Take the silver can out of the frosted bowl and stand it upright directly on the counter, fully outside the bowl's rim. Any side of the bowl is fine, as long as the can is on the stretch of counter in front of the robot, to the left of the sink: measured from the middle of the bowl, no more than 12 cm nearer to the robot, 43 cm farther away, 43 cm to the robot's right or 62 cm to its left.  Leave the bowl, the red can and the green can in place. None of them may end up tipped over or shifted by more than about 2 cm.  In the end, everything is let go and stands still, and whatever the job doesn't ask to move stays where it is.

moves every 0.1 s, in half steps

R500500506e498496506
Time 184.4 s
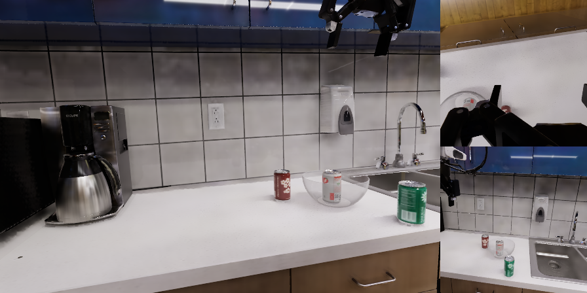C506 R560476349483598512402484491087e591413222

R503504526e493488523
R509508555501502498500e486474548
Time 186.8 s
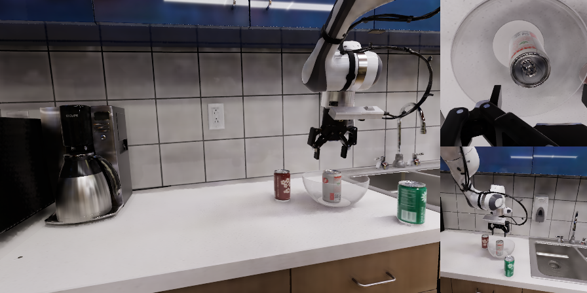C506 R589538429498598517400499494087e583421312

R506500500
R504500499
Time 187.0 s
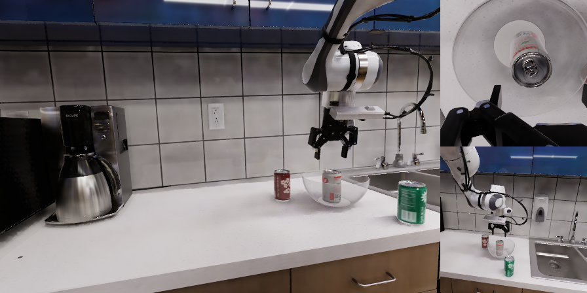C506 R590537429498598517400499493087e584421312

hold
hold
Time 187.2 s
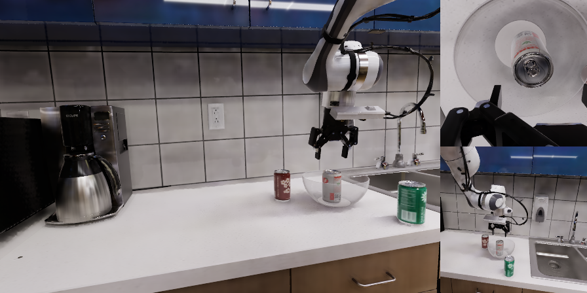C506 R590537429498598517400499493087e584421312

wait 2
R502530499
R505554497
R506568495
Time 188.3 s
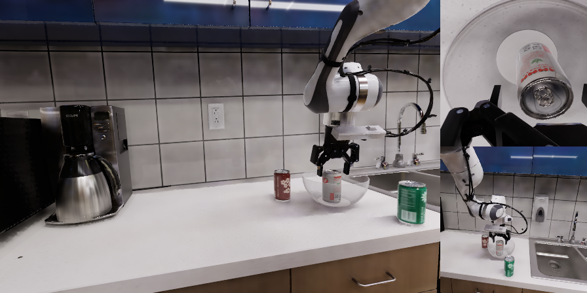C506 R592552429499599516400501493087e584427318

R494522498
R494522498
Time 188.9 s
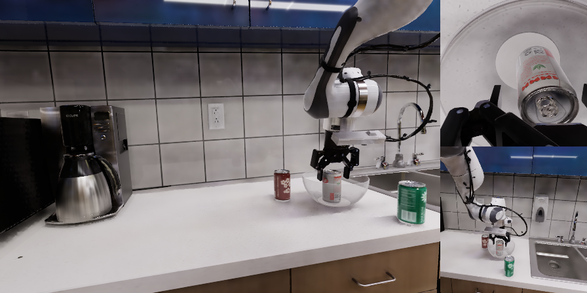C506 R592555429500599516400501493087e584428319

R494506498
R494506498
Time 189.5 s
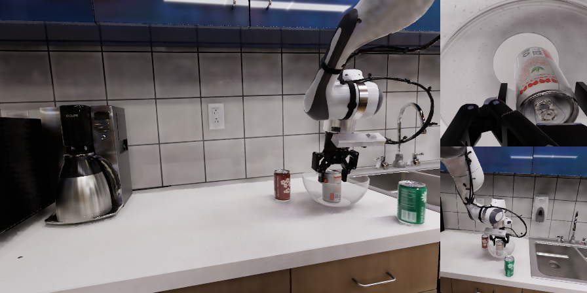C506 R591556429498599517400500493069e584429320

R499498498500500500460
R499498498500500500460
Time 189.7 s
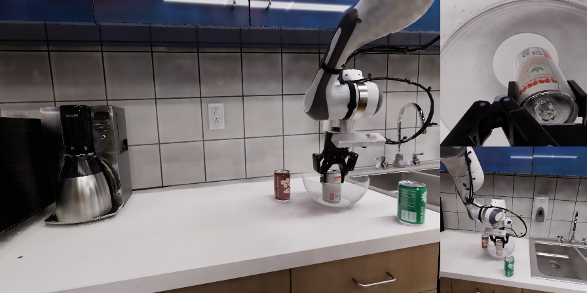C506 R591556429498598517400500493058e584429320

R501498498500500500460
R501498498500500500460
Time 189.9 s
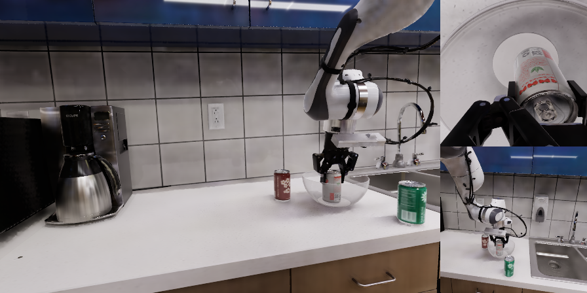C506 R591556429498598517400500493058e584429320

R499478498500500500460
R499460498
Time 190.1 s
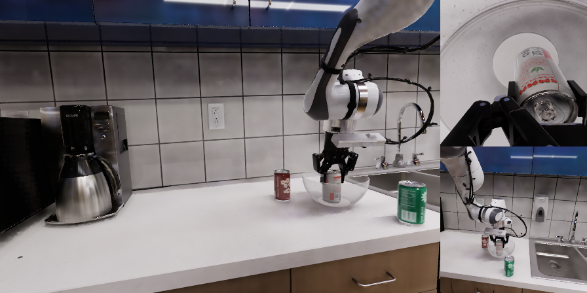C506 R591556429498598517400500493058e584429319

R493426494
R488394490
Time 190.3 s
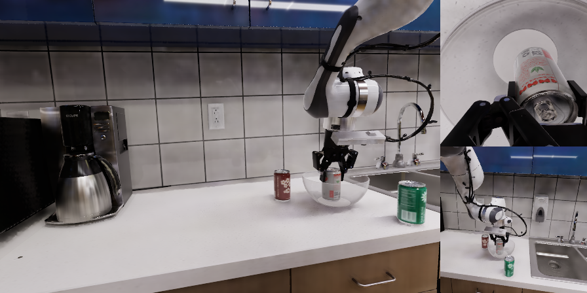C506 R591553430498598518400500493058e584427318

R473368478
R462352466
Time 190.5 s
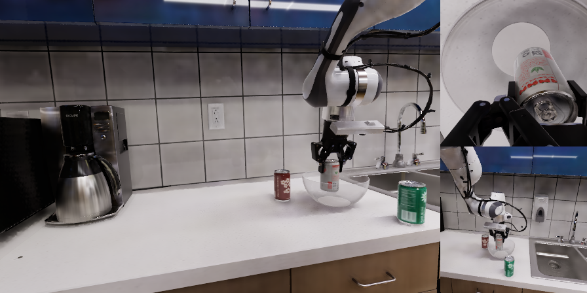C506 R589545430497598519400499492058e584424314

R442356450
R426368439497504497490
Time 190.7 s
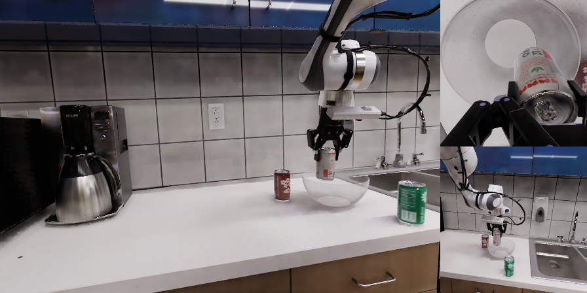C506 R584535428496598519400498491058e582419309

R420404431495504496490
R421436429495504494490
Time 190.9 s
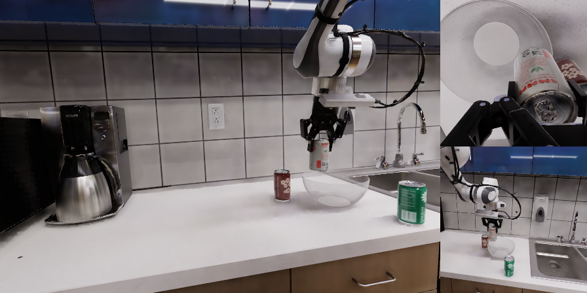C506 R577528424496598519400498491058e581416303

R430462432495504494490
R435492437497506495490
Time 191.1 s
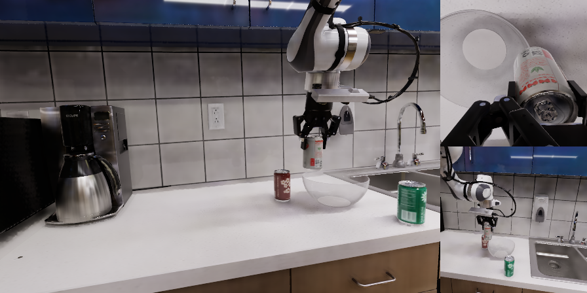C506 R571526419496598518400498491058e579413300

R438512442497506495490
R442522450499506496490
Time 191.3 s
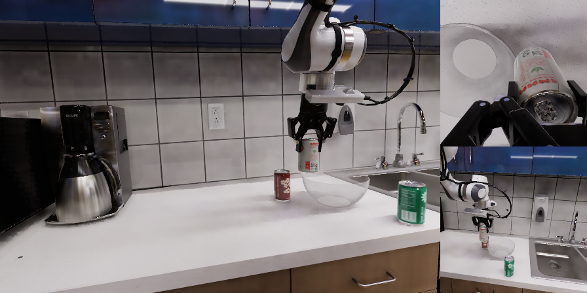C506 R565528415496599516400497491058e578413298

R449538460502504494490
R456548466504504495490
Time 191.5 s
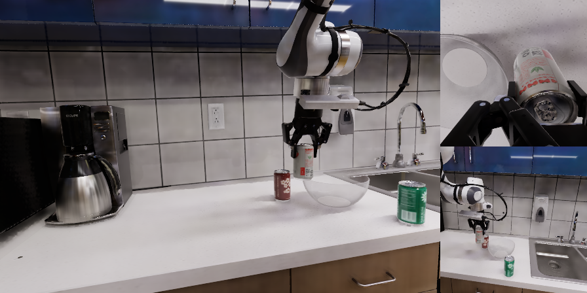C506 R560532411496599516400497491058e577412297

R462554472504504495490
R470566481504504495490
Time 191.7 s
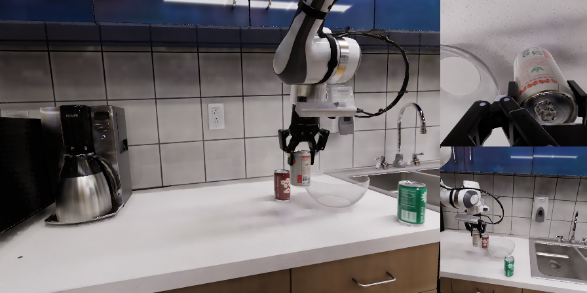C506 R557536408496599516400498491058e576413298

R478572491503504497490
R484572499503504497490
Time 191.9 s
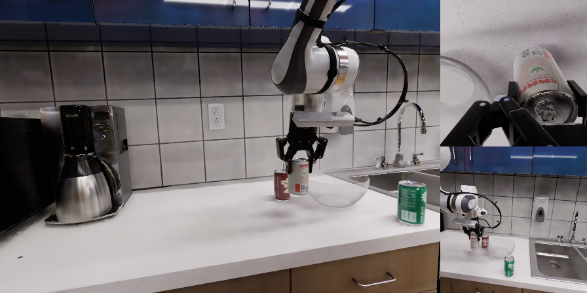C506 R556541407496599516400498491058e575413299

R488556507501504496490
R493546510501504496490
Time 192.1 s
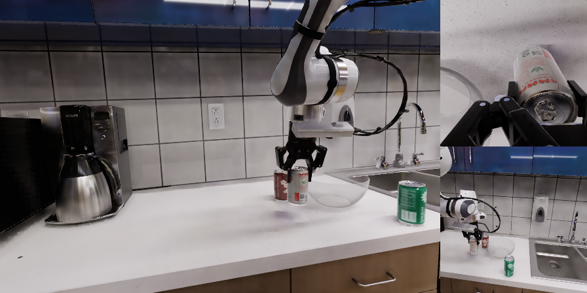C506 R555548405497599516400498491058e574415302

R494534515503504497490
R496528515503504497490
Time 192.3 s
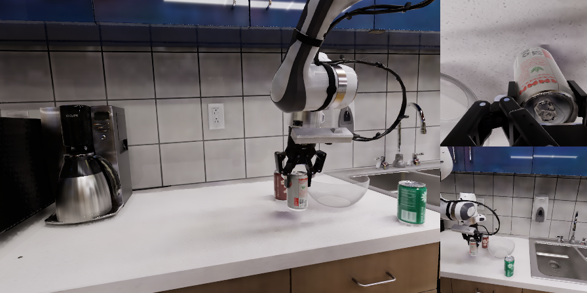C506 R554551405497599516400498492058e574417304

R496524515503504497490
R496518513
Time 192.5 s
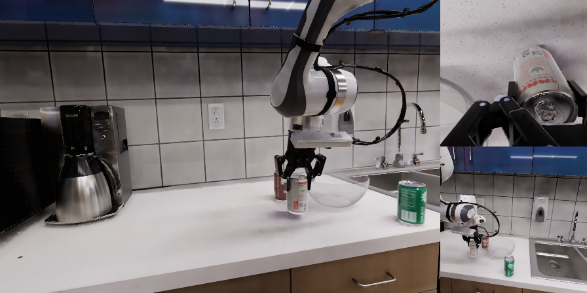C506 R554553405497599516400498492058e574418306

R498512514
R498510514
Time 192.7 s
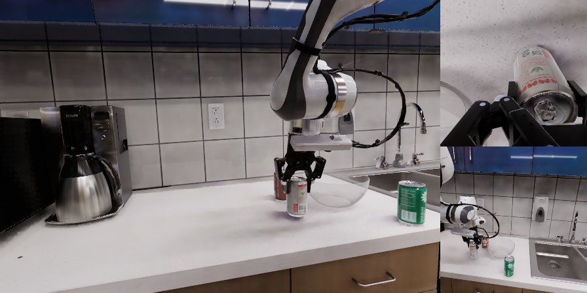C506 R554555405497599516400498492058e573418307

R499510516
R497512516
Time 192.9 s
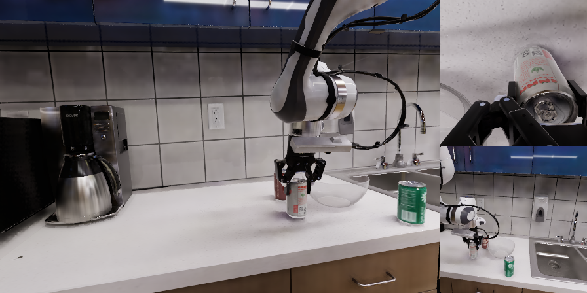C506 R554556405497599516400498492058e573419307

R497510516
R497506516
